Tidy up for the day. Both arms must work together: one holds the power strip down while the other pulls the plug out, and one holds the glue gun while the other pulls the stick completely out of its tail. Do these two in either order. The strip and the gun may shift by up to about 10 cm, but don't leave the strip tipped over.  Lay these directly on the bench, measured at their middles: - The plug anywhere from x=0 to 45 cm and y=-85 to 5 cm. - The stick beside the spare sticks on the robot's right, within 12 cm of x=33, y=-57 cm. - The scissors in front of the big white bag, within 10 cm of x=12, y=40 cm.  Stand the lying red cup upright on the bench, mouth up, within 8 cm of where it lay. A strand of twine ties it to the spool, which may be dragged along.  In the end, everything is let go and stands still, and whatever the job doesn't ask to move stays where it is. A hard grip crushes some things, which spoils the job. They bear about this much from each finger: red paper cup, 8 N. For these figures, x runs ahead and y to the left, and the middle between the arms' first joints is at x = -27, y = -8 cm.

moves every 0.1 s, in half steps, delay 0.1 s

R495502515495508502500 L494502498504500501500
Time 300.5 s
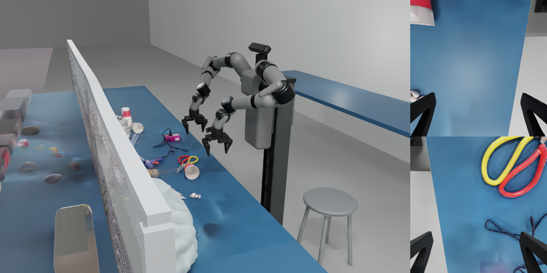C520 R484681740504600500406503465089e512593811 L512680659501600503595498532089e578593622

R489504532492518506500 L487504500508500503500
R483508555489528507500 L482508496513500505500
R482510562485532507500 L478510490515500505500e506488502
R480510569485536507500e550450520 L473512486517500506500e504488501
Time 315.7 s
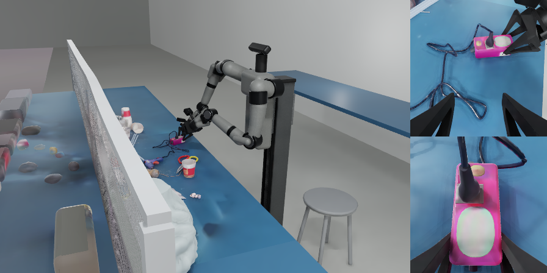C520 R458713798451571450429500571043e521602819 L469684757452559565580499560049e556666673

R495500496 L485504554501494504500
R495500496 L489504574505494504500
R495500496 L488494545505496504500
R495500496 L481510529
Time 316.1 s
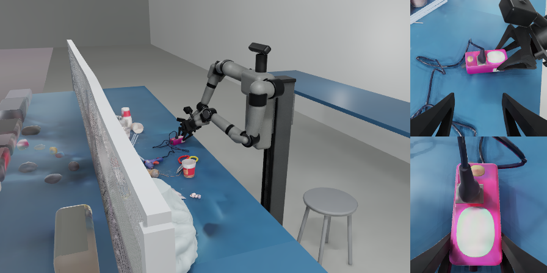C520 R458713798451571450429500571043e521602819 L467685769449556566579499562049e554666682

R495498496 L476522532499496502495
R495498496 L475522534499496502495
R495500496 L480512531
R497500497 L484510522
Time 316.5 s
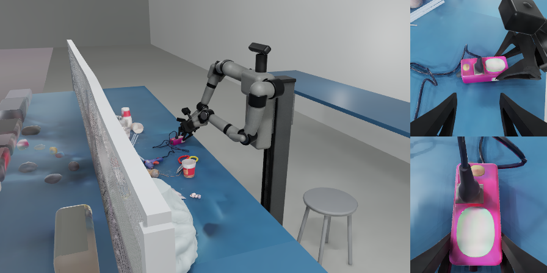C520 R458713798451571450429500571043e521602819 L464688775449556566578499562044e551666688

R495498496 L486510514
R495498496 L488512511
R497500497 L489512507
R495500496 L490510505
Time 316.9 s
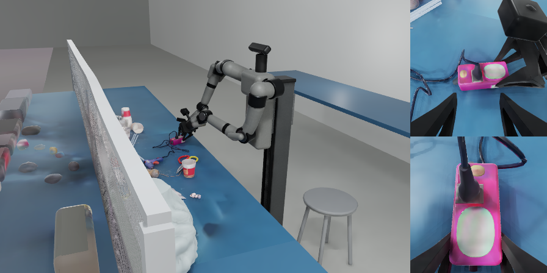C520 R458713798451571450429500571043e521602819 L462690779449555566578499562044e550665691

R496498494 L489508502
R495498496 L489506500
R497500497 L489506500
R497500497 L489508500
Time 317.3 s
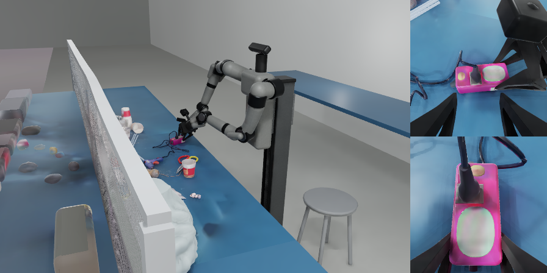C520 R458713798451571450429500571043e521602819 L461692781449555566579499562044e549664693

R495500496 L491506501
R495498496 L492504497
R495498496 L493502495
R496500494 L494502494
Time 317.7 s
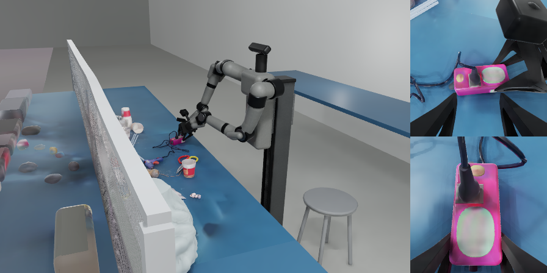C520 R458713798451571450429500571043e521602819 L461693782449555566579499562044e548664694

R497500497 L494502494
R497500497 L496502494
R496498494 L499502497
R495498496
R498500495
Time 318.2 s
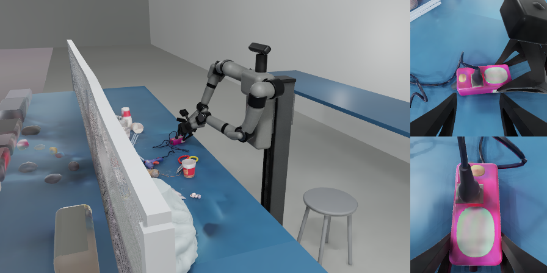C520 R458713798451571450429500571043e521602819 L460693782448555565578500562044e548663694

R498500495
R497500497
R495500496
R495498496
R495498496
R495500496 L485520514
R497500497 L471538528
R495498496 L466544537
R495498496 L464532540
R495500496 L475512529
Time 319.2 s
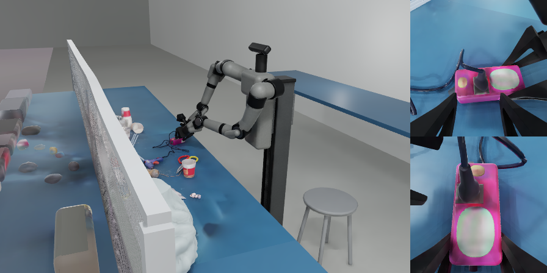C520 R458713798451571450429500571043e521602819 L455701785448556564578500563044e545661699

R497500497 L482506526
R495498496 L482510528
R495500496 L487510519
R495500496 L494498511502500501460
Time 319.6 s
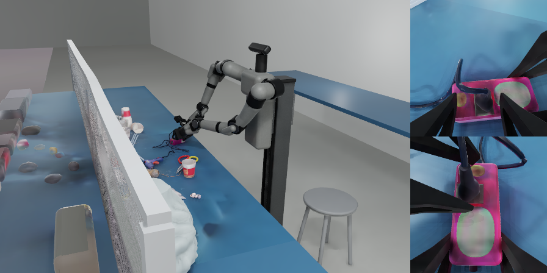C520 R458713798451571450429500571043e521602819 L451706791448556565578500563044e540656705

R497500497 L497494503502500501460
R495498496 L497494501502500501471
L499496502502500501483
L499496502502500501483
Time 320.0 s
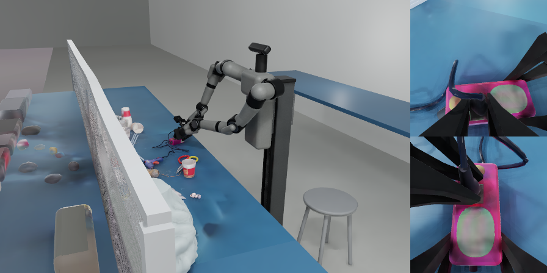C520 R457713798450571450429500570043e521602819 L450706791447555565578500563017e539656706

R504500501 L499496502500500500483
L499490502
L502484501
L500476500
L499470502
L498462506
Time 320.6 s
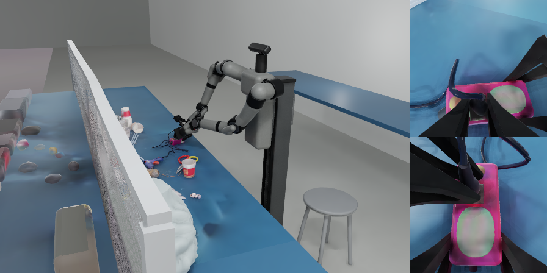C520 R458713797450570449429501570043e521602819 L450704791447556564577499564017e539656705

L499466502
L502480501
L502494501
L504504499
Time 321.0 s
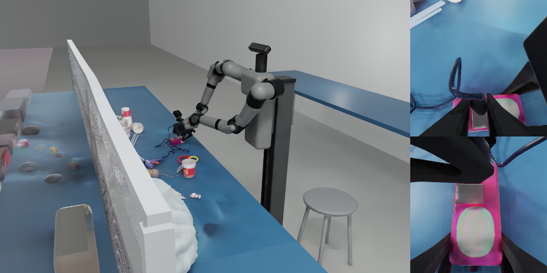C520 R458713797450570449429500570043e521602819 L449697792446554565577500564017e539656705

L504504499
L504504499
hold
hold
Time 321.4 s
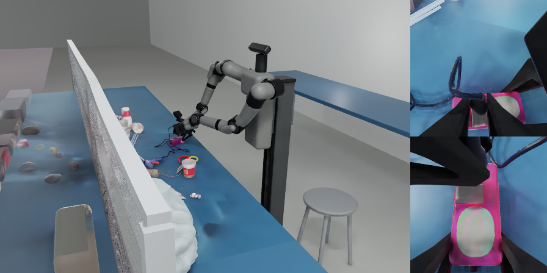C520 R458713797450570449429500570043e521602819 L449698791447555565577500564017e540656705

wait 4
R495492507500506500490 L503502491
R492484512500512500490 L507506481
R481484525500524500490 L509518469
R473486533499532502490 L513528464
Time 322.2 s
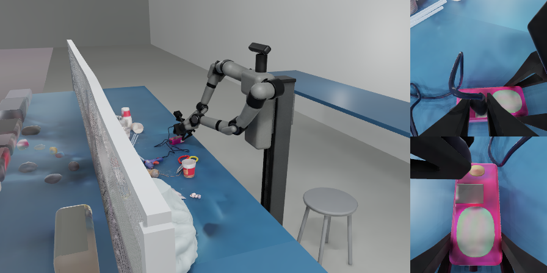C520 R457712799448571452433501574043e521601819 L450698789446554565577500564017e541658703

R475492534499534502490 L509544474
R477494528500532500490 L504550489
R487496519500522500490 L502538494
R486494516499520502490 L501528498
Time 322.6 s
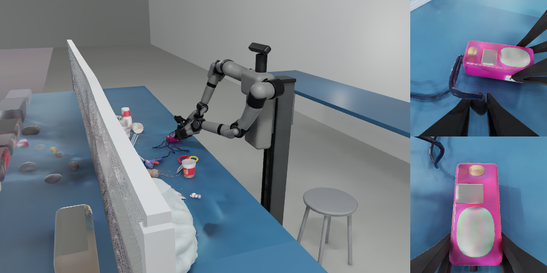C520 R453712805439571465450501587043e522600819 L452706785447555564577501564017e543660700

R483494519499522502490 L499524502
R485496518500520500490 L500526500
R485498512500516500490 L502526501
R485498507499512502490 L500518500
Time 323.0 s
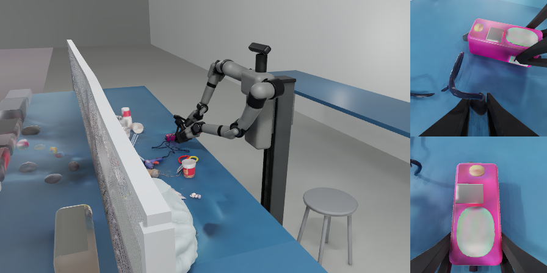C520 R452712809435572474462500593043e522600819 L452710785446555564577501564017e542660700

R485498505499510504490 L499514502
R491500501499506502490 L499508502
R494500500 L500510500
R493500502 L500512500
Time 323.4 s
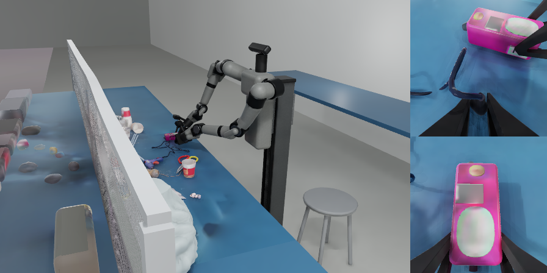C520 R450712810434571477467500594043e521601819 L452711785446555564577501564017e542659701

R493500502 L503512499
R493500502 L502512501
R494502504 L500514500
R494500504 L503514499
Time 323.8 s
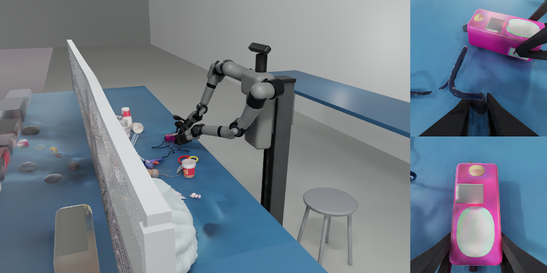C520 R451713810434571477467500594043e521601819 L452713785446555564577501564017e542659701

R492496504 L502508501
R492496504 L502504501
R493496502 L502504501
R493496502 L502504501
R495498502 L502504501
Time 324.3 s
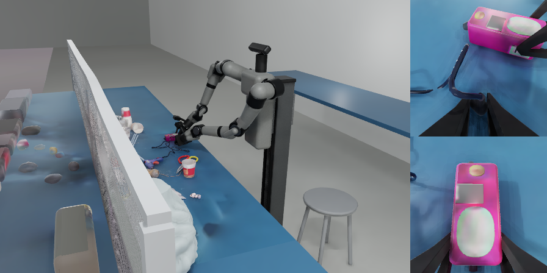C520 R450713810434571477467500594043e521602819 L452713785446555564577501564017e542659702

R497498503 L501504498
hold
hold
hold
R498500499500500500532 L500502500500500500535
